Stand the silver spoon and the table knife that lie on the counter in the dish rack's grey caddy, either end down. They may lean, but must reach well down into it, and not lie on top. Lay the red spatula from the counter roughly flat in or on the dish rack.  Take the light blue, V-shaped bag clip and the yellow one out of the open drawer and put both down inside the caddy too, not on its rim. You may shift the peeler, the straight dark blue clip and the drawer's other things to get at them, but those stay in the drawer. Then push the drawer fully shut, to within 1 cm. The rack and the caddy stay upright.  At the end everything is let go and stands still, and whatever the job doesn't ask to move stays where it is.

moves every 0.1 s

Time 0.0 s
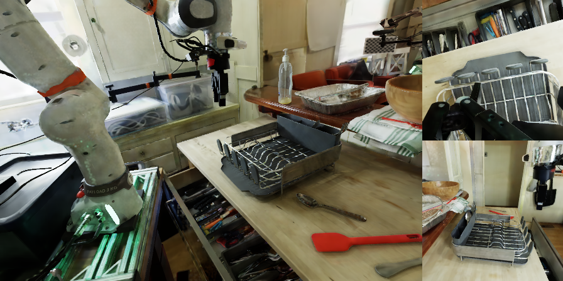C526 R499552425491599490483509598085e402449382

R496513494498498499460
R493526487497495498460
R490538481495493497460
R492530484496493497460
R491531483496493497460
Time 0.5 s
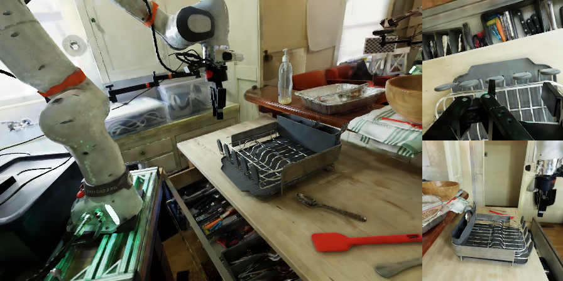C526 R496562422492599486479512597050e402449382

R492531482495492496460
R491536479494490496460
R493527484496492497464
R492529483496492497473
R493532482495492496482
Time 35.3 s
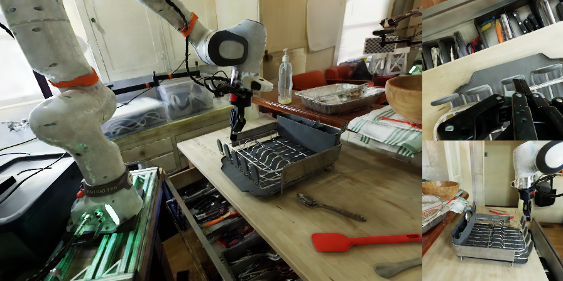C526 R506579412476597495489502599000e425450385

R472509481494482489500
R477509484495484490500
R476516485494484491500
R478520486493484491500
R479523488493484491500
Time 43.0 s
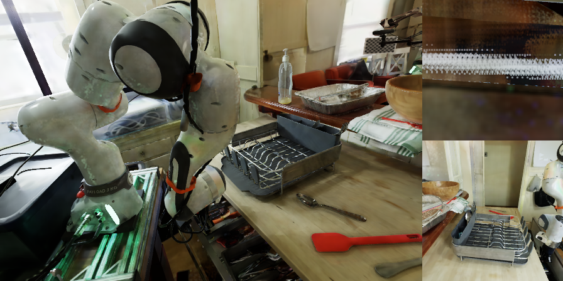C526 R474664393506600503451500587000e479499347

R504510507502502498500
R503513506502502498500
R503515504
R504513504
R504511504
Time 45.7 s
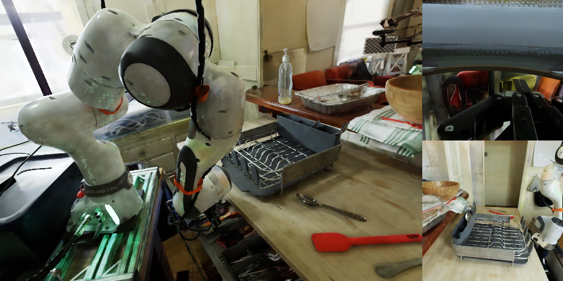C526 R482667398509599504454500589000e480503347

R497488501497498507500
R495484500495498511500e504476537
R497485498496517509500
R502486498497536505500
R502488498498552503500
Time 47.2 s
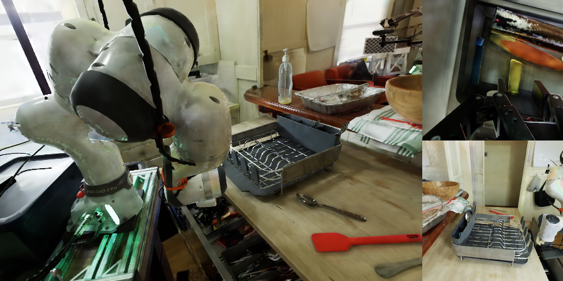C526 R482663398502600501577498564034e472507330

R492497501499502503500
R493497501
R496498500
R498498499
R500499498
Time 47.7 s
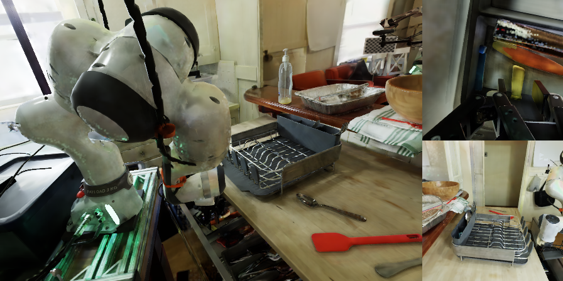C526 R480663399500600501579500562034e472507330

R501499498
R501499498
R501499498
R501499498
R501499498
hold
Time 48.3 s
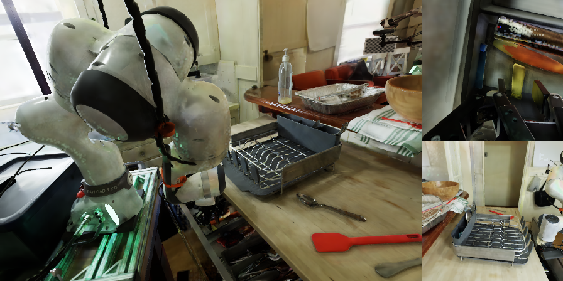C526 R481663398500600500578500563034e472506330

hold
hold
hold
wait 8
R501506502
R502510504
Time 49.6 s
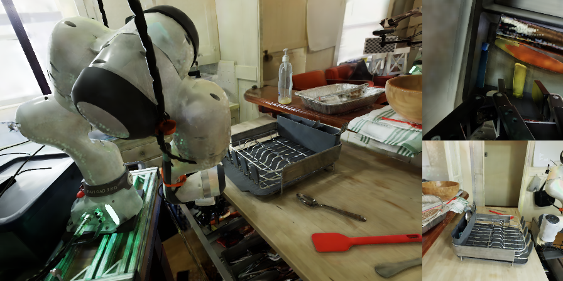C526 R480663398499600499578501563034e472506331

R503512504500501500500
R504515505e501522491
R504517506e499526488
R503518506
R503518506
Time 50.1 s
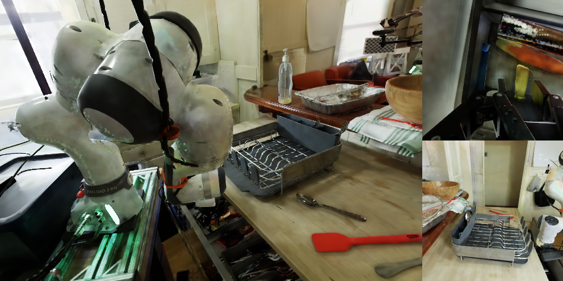C526 R480665398499600498578502563034e473508331

R504518506
R504518504e494530482
R504516504e494527483
R504513504
R504511504502500499466
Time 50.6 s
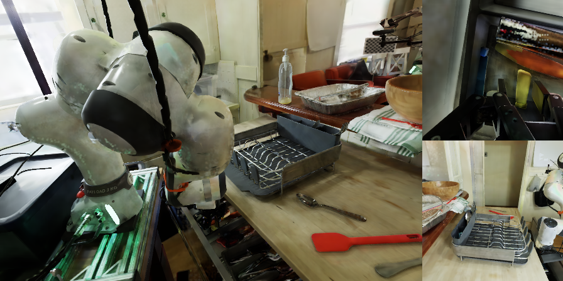C526 R480668398498600498578503562033e473512330

R505509504502500499466
R505508504502500499468
R505507503502500498477
R504506504502500499486
R503506503502500499486
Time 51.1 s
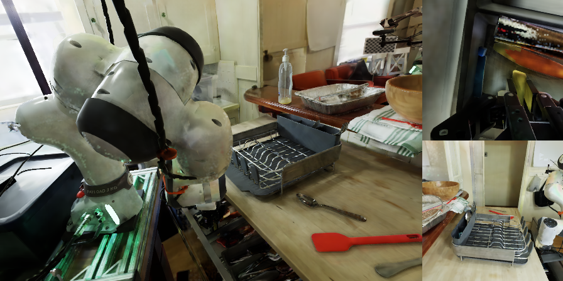C526 R480669398498600499578502562014e472514328

R503506503501500499486
R503506503
R503506503
R503506503
R503506503
R503506503
R503506503
R503506503
R503506503
R503506503
R503506503
R503506503
R503506503
R502497503500496499490
R502487502501492499490
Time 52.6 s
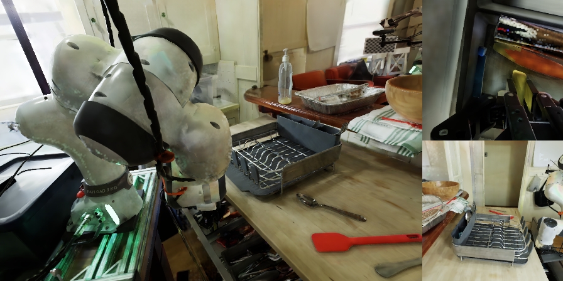C526 R481669398499600500578501563014e471514327

R501482502500486499490
R500477500500481499490
R498475498499477499490
R498474497499475500490
R497474497498473500490
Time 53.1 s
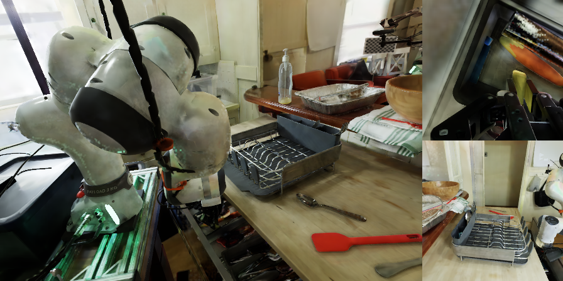C526 R481664399500600500559500581014e471509328

R498474498498472500490
R498474499497472500490
R498475499496472500490
R498475498495472500490
R498474497495472500490
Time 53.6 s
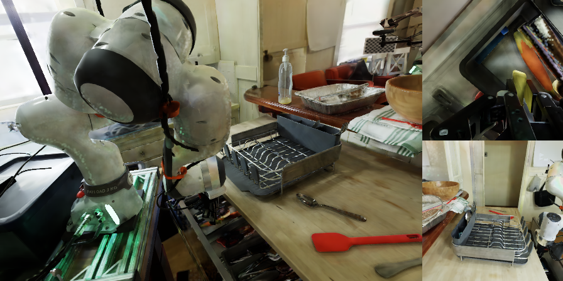C526 R481658399501600498527502596014e472501335

R499473497494473500490
R500472496493473500490
R500471497492473500490
R501470498491473499490
R502469499491473499490
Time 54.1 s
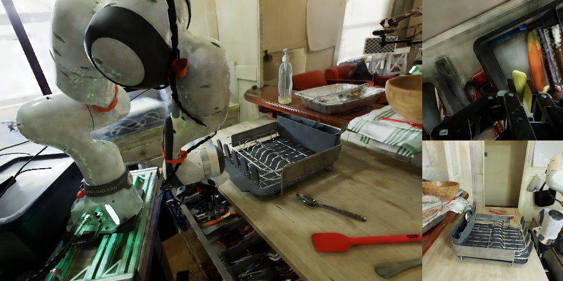C526 R482652399503600492493509599014e473491344

R502468499490474499490
R503467498489474498490
R503466497488475498490
R504459496488478498490
R504452495487481498490
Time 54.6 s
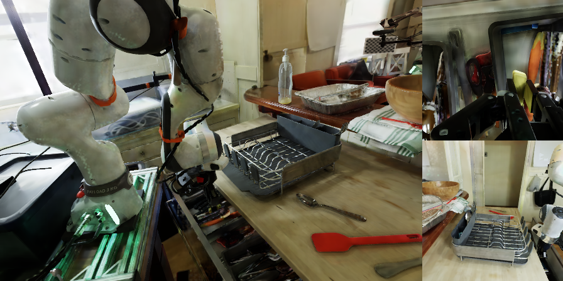C526 R483643401506599484464517592014e469479355

R505439495487486497490
R505428493487489497490
R506418494488493496490
R508412494489495496490
R513411494492497495490
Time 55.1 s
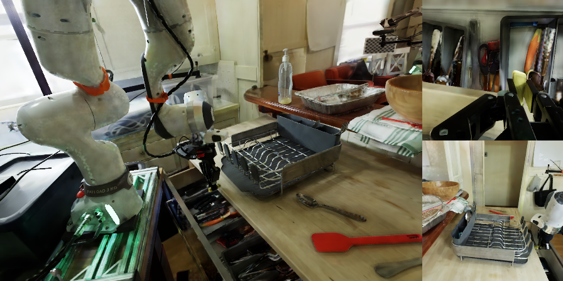C526 R485623405506597477454523586014e452461369

R518412493494498494490e341458598
R517431492496498493490e369475576
R527425504501498491490e378485552
R536418517505498491490e389492529
R530432517505497491490e415497514
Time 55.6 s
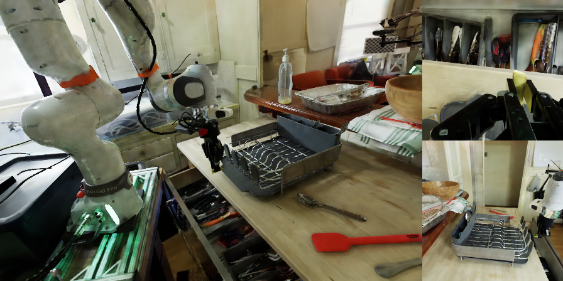C526 R491600406506597475455525586014e418450391

R532438522504497493490
R533446525503498496490
R536457529
R537464531
R536472533502501502490
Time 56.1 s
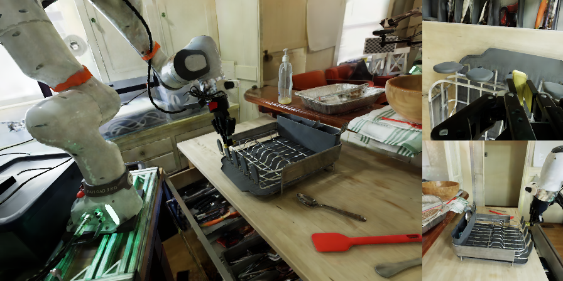C526 R504582414514597478454526585014e407450392

R526483526502501503490
R528490527502501504490
R532494528502502504490
R538494531503502503490
R532496525502503503490
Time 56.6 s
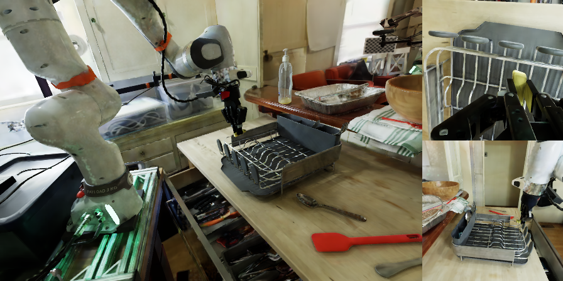C526 R514578423512598481453522586014e417450390

R534498526503503503490
R536500528503503503490
R540500532503503503490
R534501527503503503490
R535501528503504503490
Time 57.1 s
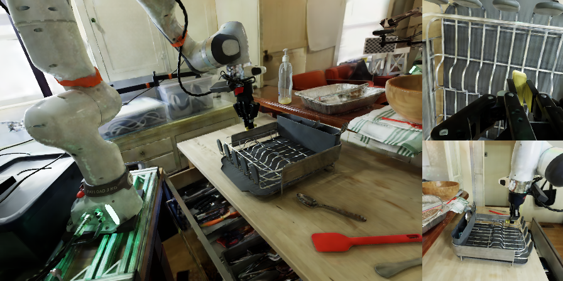C526 R526577432509598485453517587014e432452388

R537501529503504503490
R541500532503504503490
R534500528503503503490
R535501530503503503490
R536501532503503503490
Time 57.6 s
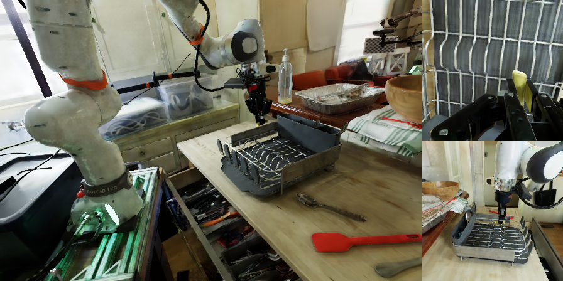C526 R538577440507599490455512588014e446457385

R540500536503503503490
R533500530502503503490
R535501530502503503490
R538502530502504503490
R542501533502504502490
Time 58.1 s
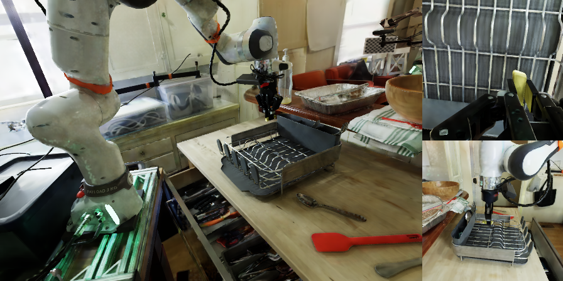C526 R549577449504600495456506589014e459465385

R535502528501503502490
R536503529502503502490
R538503530502503502490
R543502532502503502490
R534502526501503502490
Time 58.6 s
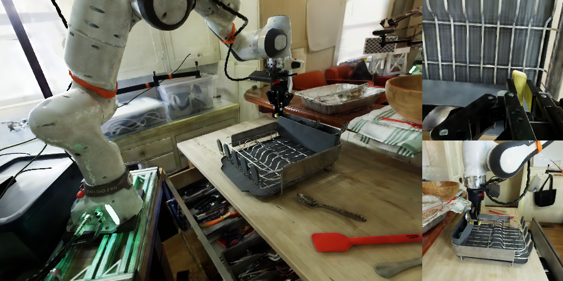C526 R561577458501600499457501590014e469475388

R534504525500503502490
R533505523
R533505523500502501490
R528505520
R525505517
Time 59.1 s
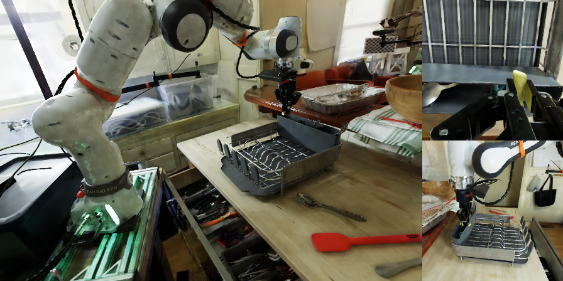C526 R571579465500600502459498591014e477485393

R522505513
R520504512
R517503510
R515503510
R514502509
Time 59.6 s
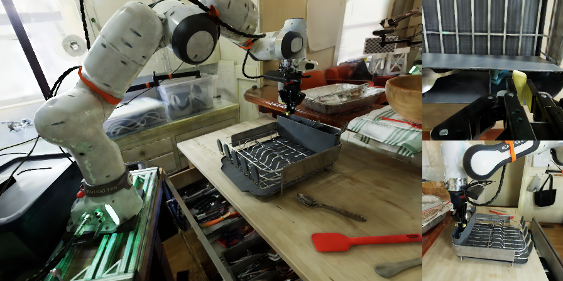C526 R576580468499600502460498592014e480492397

R513502508
R513502508
R511501506
R508501505
R506500504
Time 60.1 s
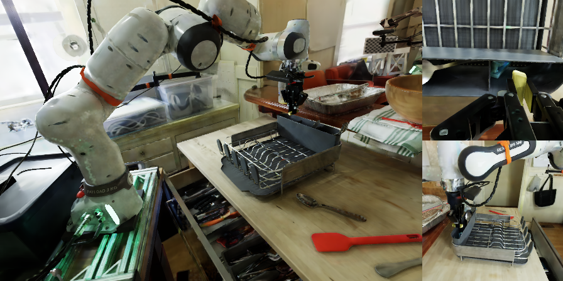C526 R579581469499600502460498592014e481496399

R504499503
R503499502
R503499502497499499490
R502499503
R502500502
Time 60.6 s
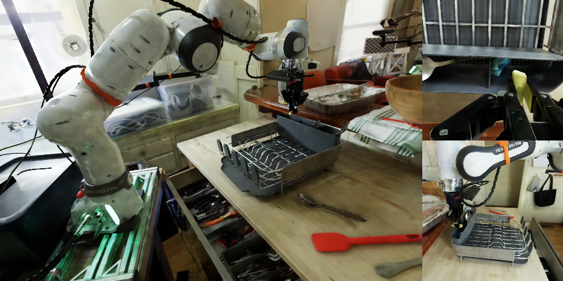C526 R579581470500600500459500591014e482497401

R501500501
hold
hold
hold
hold
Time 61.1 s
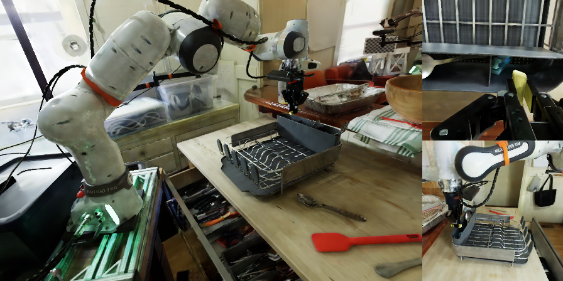C526 R580581470500600500459500591014e482498402

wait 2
R497502500
R495504501
R493506501
R494506501
R495504501
R496502501
R497501501
R497501501
R497501501
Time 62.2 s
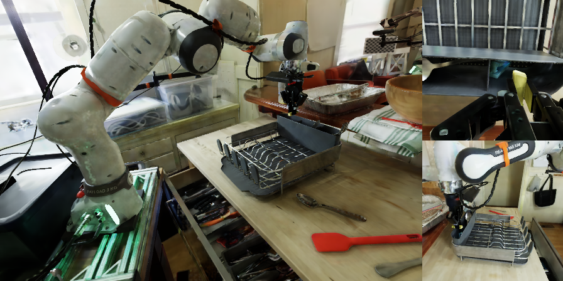C526 R579583470499600499459500591014e482498402

R498501501
hold
R499498499
R499497498
R499497499
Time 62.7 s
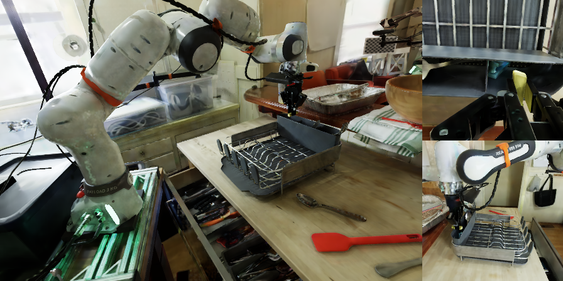C526 R578583470500600500459500591014e482497401

R499497499
hold
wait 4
R500504501500499501490
R499507501
R498509500
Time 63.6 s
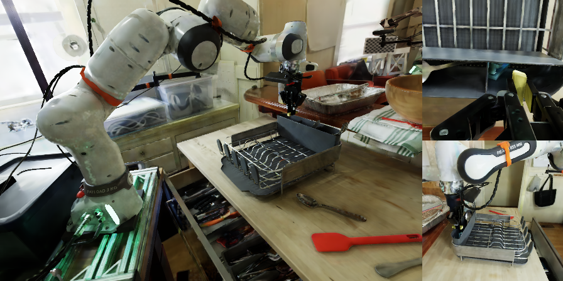C526 R578583470500600499459500591014e481496401

R498511500500499502490
R499512500
R500511501
R500512501501500502490
R500513502
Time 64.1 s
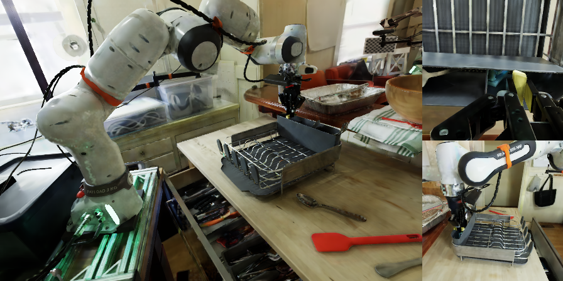C526 R576585469498600499459500591014e481496401

R500513502
R500516502
R500519502501500502490
R500500500500500500490
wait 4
R502499501
R505498502501500499490
R507497503
R506497502
R505497502
R505497501
R505497501
R505497501
R505497501
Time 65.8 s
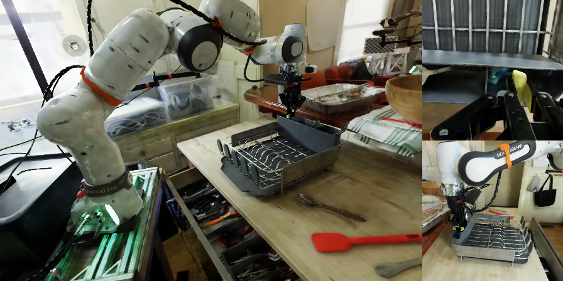C526 R577584470499600500459500591014e481496401

R504498501
R503500501
R501501501
R500503501
R500503502
R499503502
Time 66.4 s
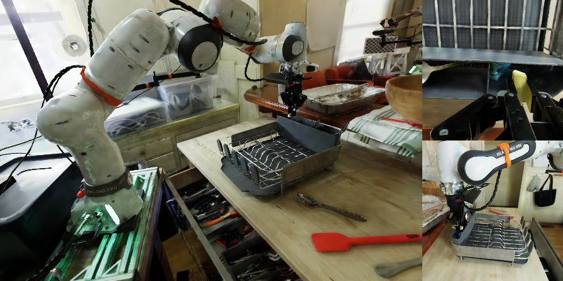C526 R578584470500600500459500591014e481497401

R499502502
hold
hold
hold
hold
